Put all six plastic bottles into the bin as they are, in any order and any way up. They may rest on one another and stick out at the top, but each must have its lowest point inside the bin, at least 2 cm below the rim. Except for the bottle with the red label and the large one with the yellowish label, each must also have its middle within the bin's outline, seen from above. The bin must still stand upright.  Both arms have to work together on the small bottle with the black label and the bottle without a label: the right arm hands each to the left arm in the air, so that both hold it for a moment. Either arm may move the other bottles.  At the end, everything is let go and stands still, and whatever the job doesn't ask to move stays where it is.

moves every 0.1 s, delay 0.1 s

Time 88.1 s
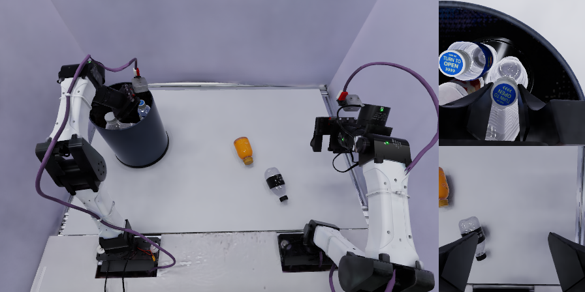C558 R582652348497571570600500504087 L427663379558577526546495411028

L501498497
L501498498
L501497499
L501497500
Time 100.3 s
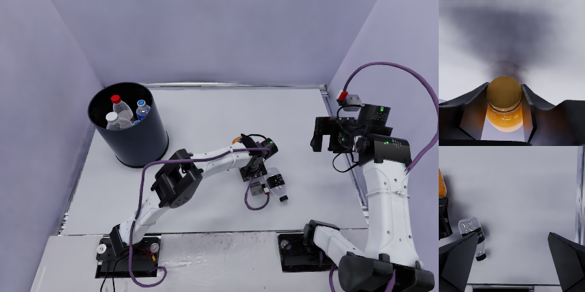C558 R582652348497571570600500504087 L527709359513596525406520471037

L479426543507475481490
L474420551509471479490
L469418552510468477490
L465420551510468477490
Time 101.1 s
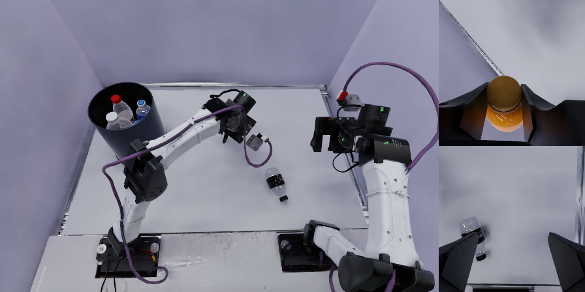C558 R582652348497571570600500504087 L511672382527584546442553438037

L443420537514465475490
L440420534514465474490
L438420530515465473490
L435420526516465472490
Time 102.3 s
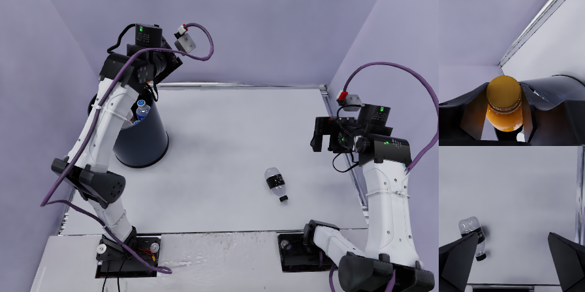C558 R582652348497571570600500504087 L445618398499549587564567463037

L445505493502465474490
L459506494502472480490
L477501497503481487490
L487497499503488493490
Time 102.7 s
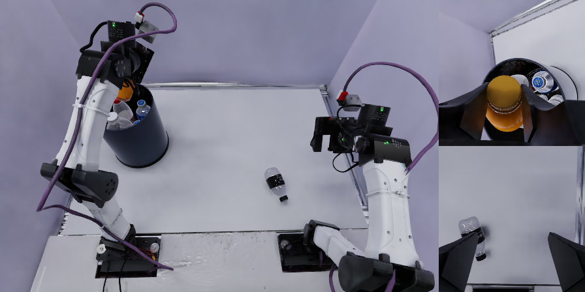C558 R582652348497571570600500504087 L429621395483553583585550485037

L492495502504493496490
L493493503504495499490
L494492504504496500490
L494493505504496500490
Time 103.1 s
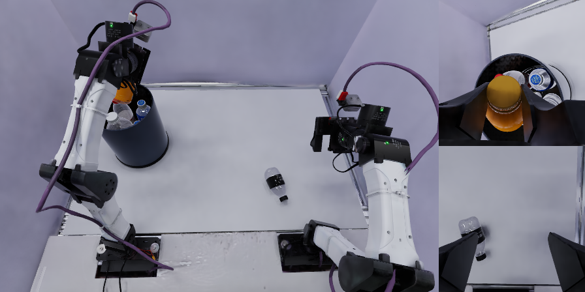C558 R582652348497571570600500504087 L427621394481554582589545491037

L494494506503496500490
L495494506503497500490
L497495506503498500490
L500498506
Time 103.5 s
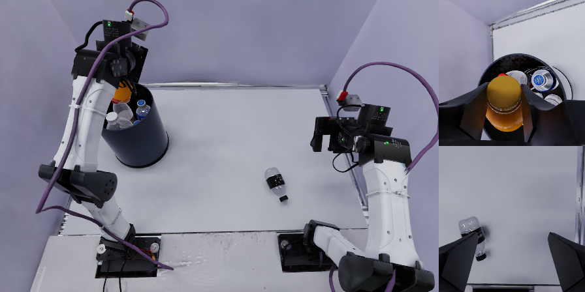C558 R582652348497571570600500504087 L425620394478553582589545495037

L501502506
L502502505
L502503505
L502503504
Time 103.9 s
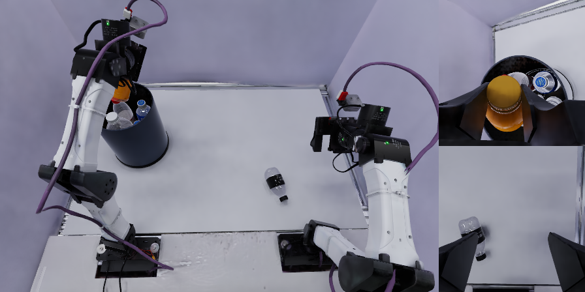C558 R582652348497571570600500504087 L425619394477551583589545497037

L502502502
hold
hold
hold
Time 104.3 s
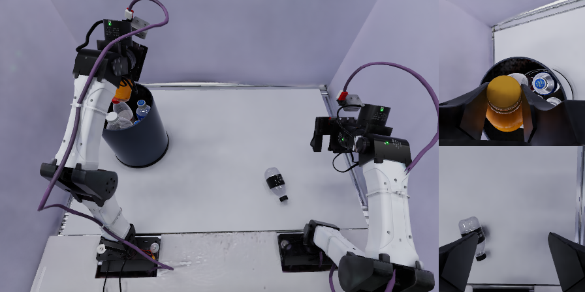C558 R582652348497571570600500504087 L425620395477552583589545496037

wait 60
R492510502495498501500 L499514502497502498490
R484520504489496502500 L499527504493505495490
R468540504478492502500 L498548506488508491490
R454555501468489503500 L496566509484510487490
R446566491460488500500 L498572510483511488490
R444568481457489496500 L503568510484512489490
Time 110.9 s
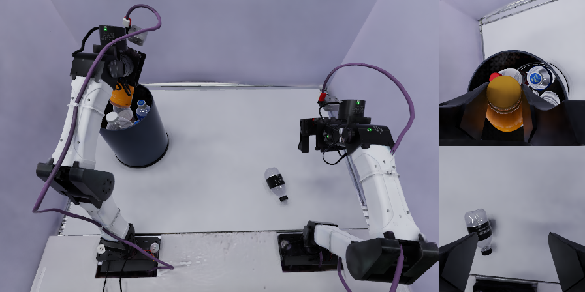C558 R572664351489583554599503514087 L423630395486561578592537488037

R450560470459490491500 L508555510488511492490
R456550465463490487500 L510548511490511494490
R470536466471493487500 L507540510492508497490
R481526469477495487500 L504534509493506498490
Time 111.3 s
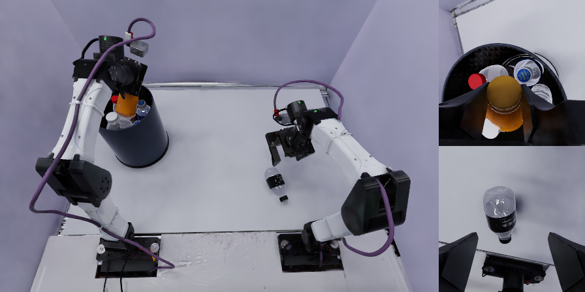C558 R555684345491598515596505529087 L424641395498569573593528477037

R493512476485499491500 L501530509494504499490
R500502484491501494500 L499529508494502500490
R503498488494502496500 L498529508494502500490
R503497490495502496500 L498529508494501501490
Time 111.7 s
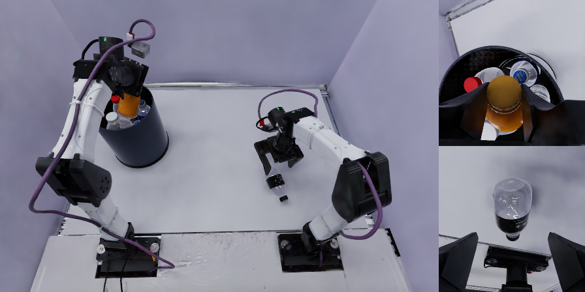C558 R551689341497600503595502533087 L425642396501569572593526474037

R503497490495502497500 L499527506494501501490
R503497490495502497500 L499518504496501501490
R502498490496501498500 L500506501
R501500492496500498500 L500496500
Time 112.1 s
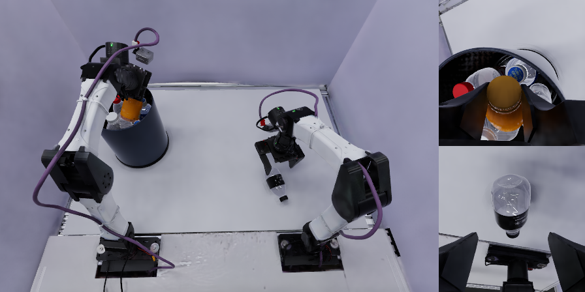C558 R551689341498600502595501531087 L425650397501573568592525471037

R501501495 L500495499
R500501498 L500496499
L500496498
L500496498
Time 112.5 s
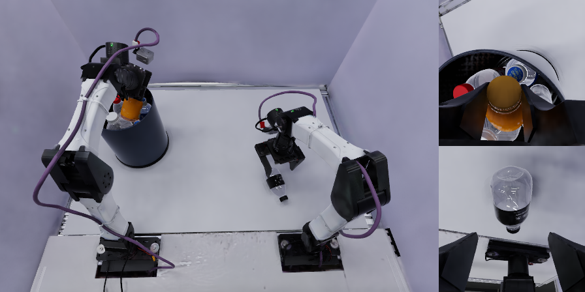C558 R551689339500600498595501531087 L425650398501573568592526471037

L500496498
L500496498
L500496498
L500497498
L500497498
L500497498
L500497498
L500497499
L500498499
hold
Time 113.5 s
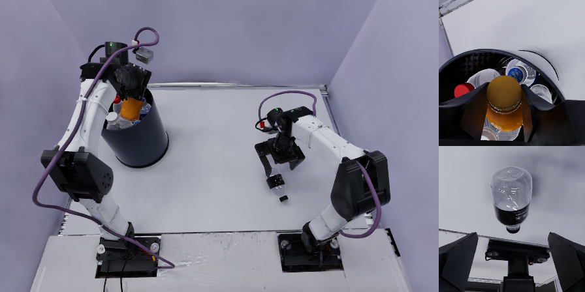C558 R551689339500600498595501531087 L425649398501573569592526471037

hold
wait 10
L500500500500499500519
L500500500500499500519
L500500500500500500519
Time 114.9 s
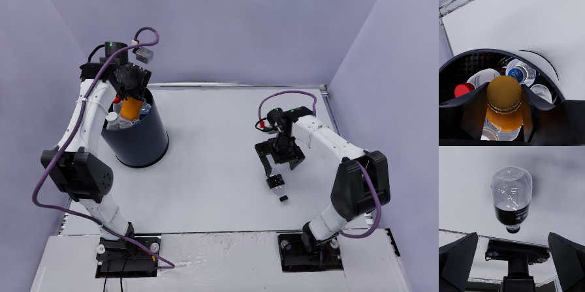C558 R551689339500600498595501531087 L425649397501573569592526471037

hold
hold
hold
hold
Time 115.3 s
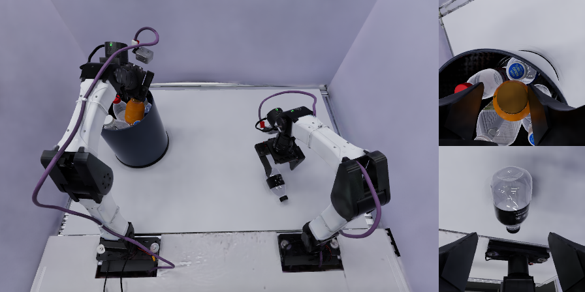C558 R551689339500600498595501531087 L425649397501573569592526471055

R500510499 L499489493501499499500
R500521498 L499478486502499499500
R500536495500499500500 L498459475505498498500
R501549491 L496442467509496497500
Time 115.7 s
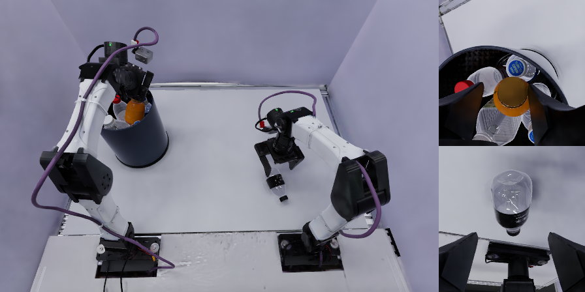C558 R551691339500600500595501531087 L425648396501573568592525471055

R501552492 L489430454511490492507
R500551498 L483427443511484487507
R499544502 L478442434507478482507
R499539502 L476459431503475479500
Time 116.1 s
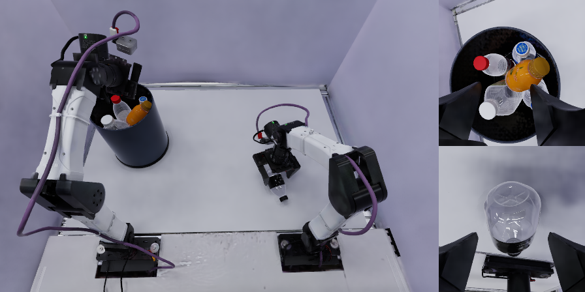C558 R552702336500600497595501532087 L423631385501566575595523479061

R500526501 L482480442498478480500
R501517499 L488493455496481482500
R501510497 L496502477495488488500
R502508494 L500506491496494492500
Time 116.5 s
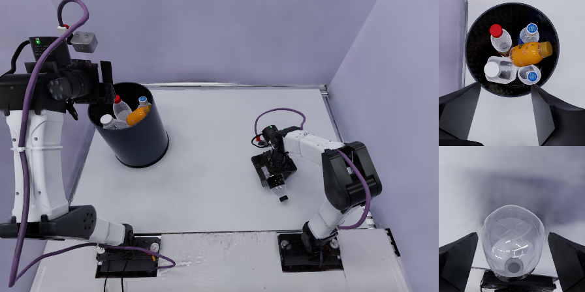C558 R551710339499600500595501532087 L415617364494562578600506504063

R503507492 L501505499497497495500
R504507491497499499500 L500502502499498497500
R504506492497499499500 L500502503
R502504494 L500501503
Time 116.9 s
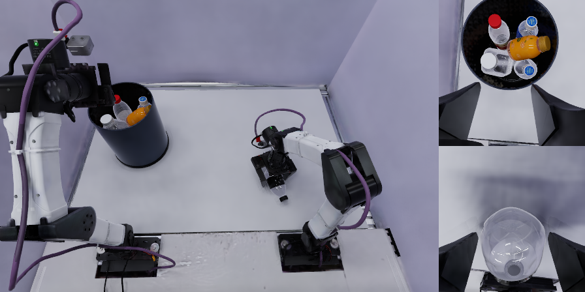C558 R551711338499600500595501532087 L416618362493564577600501507063

R501502497 L500501503
L500501503
L500501503
L500501503
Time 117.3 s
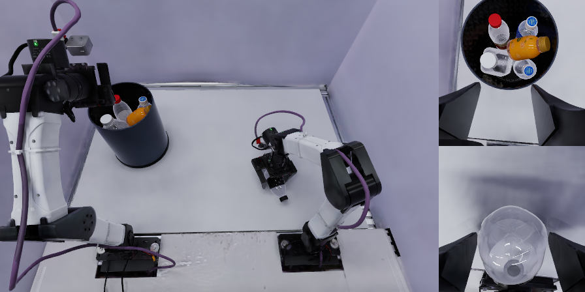C558 R551712337500600498595501532087 L415618362493564576600500509063

L501501503
L501501503
L501500502
hold
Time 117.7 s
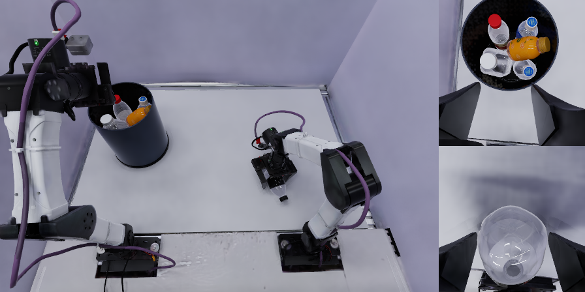C558 R551712337500600498595501533087 L415619363493564576600500509063

hold
hold
hold
R500500500500500500460
R500500500500500500460
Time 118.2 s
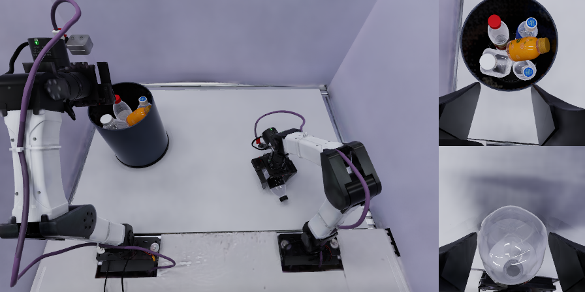C558 R551712337500600498595501533082 L415618363493564576600500508063

R500500500500500500460
R500500500500500500460
R500500500500500500460
R500500500500500500460
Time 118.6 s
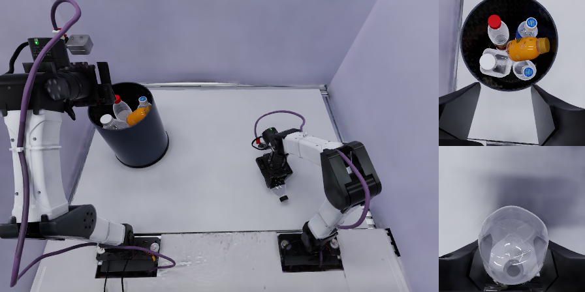C558 R551712337500600498595501533050 L415618363493564576600500508063

R500500500500500500460
R498489502500503502490 L509504505500508502500
R495479504500505504490 L517508511501515503500
R482461512501514512490 L535517521503529506500
R469443521503523519490 L550526530505541509500
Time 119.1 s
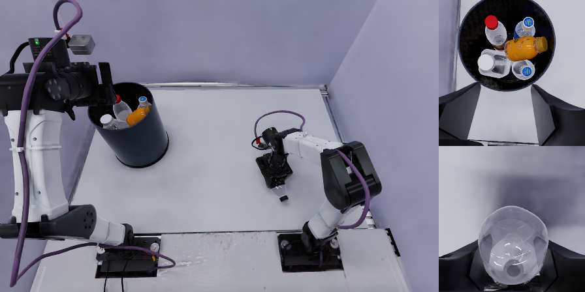C558 R551711337499600498595501532050 L417619364497564577600501503063

R454438525499533528490 L563533533508550511500
R448440523494540533490 L570529532514555511500
R446449518485542536490 L573526527520557511500
R445454515479543538490 L576524521523559510500
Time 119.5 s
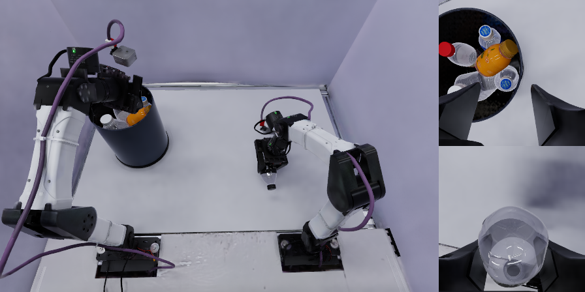C558 R540697345477597503597523508050 L435631371526565571591508460063

R445453518473542538490 L578521512528559508500
R447451521470540539490 L579517505531559506500
R454449524470536537490 L578518495534558503500
R461447524471532535490 L578517487535557501500
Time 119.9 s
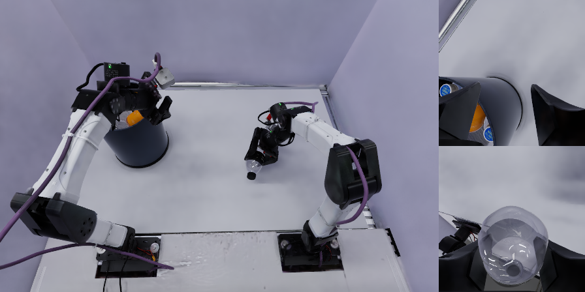C558 R526688349448585496581548466050 L457642374559557558556522420063

R471452522476525529490 L575516476538556498500
R478457521481519524490 L573513468539555495500
R485466516488513518490 L568512457541554492500
R491474513493508513490 L565510450541553489500
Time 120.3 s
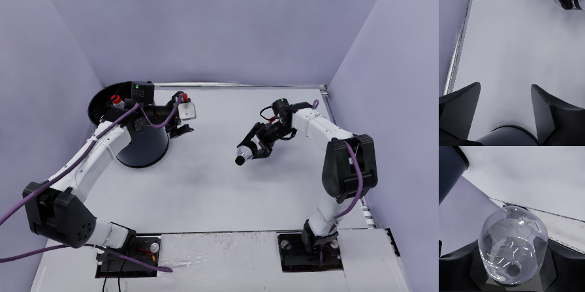C558 R518679354429570493558552438050 L478652367583545533511545411063

R495480510497505509490 L555508444540549486500
R497483510499504507490 L547505442538545484500
R498484510500503506490 L533501449532536485500
R498485510500503506490 L523497457526529486500
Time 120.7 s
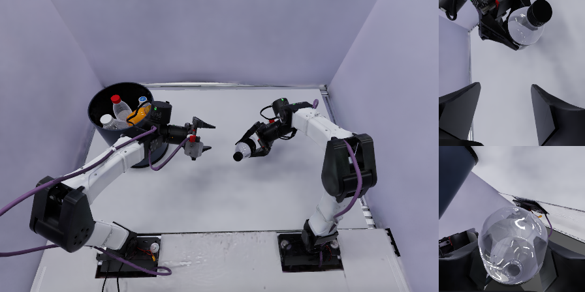C558 R517677354426567492554552433050 L495659353595530504481569431063

R499487509501502505490 L513494471518519489500
R499492505500501503490 L506495480512512492500
R499496501 L502498485506507495500
L500500487503505497500
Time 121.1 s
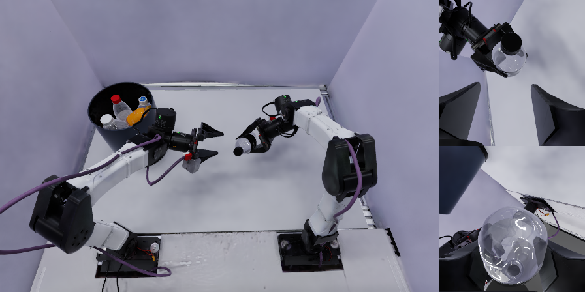C558 R516673357423563494550554432050 L499657347597522492477582448063

L499503487501504498500
L499504487500504499500
L499504489500503500500
L500502493
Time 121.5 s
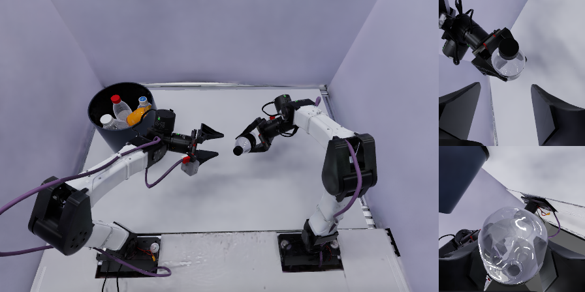C558 R516673357422563494549555432050 L500657345597520490477584450063

L499503496
L499504498
L499504499
L499503500
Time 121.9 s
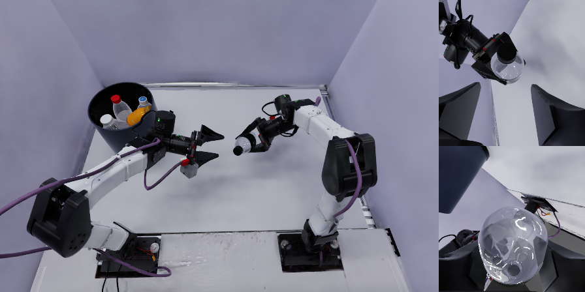C558 R516673357422563494549555432050 L500657344597520488477584452063

L499503500
L499502500
hold
hold
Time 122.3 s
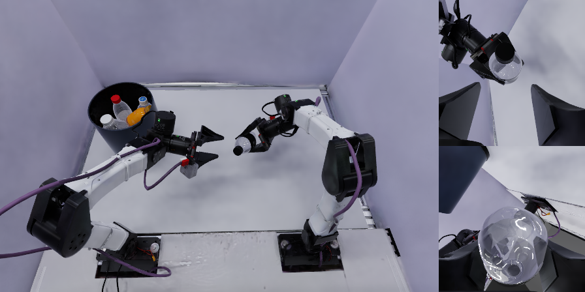C558 R516673357422563494549555432050 L499657343597520488476584451063

hold
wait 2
L512501501502500499500
L523503501503501499500
L536505501504501499500
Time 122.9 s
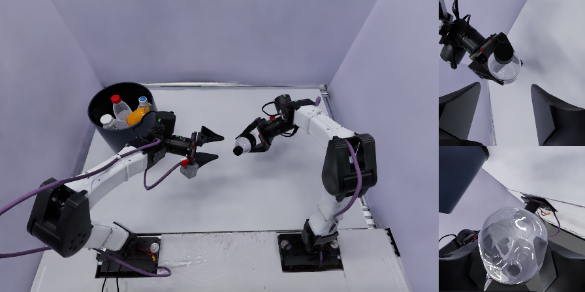C558 R516673357422563494549555432050 L500657343597520487476584451063

L543510505503499499500
L540511509502497500500
L536507512502495499500
L523500514503494498500
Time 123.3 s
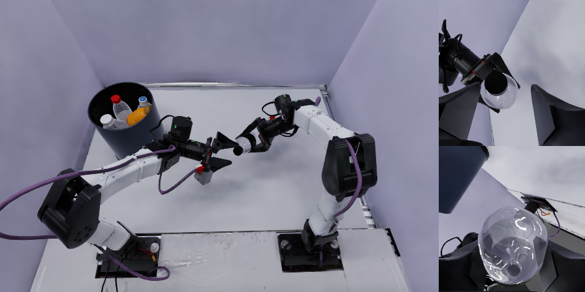C558 R516673357423563494549555432050 L512661339596521482473584454063

L514495516503494498500
L507492516503494498500
L505493514503495498500
L505493513502496498500
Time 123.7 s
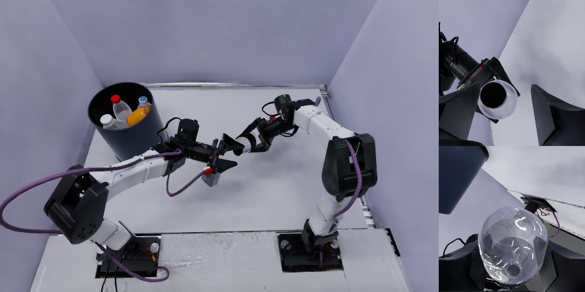C558 R516673357423563494549554432050 L516662339596521483473585454063

L505493512502496498500
L504495511502497499500
L504495508
L503494506
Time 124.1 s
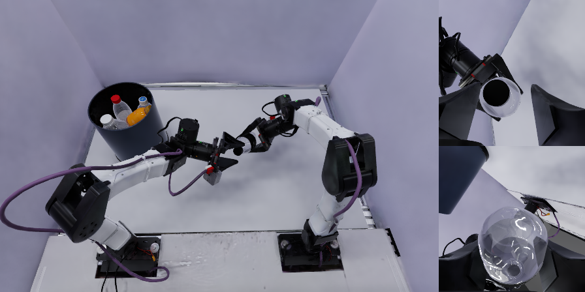C558 R516673357423563494549554432050 L516662341597521486475585454063

L502495502
hold
hold
hold
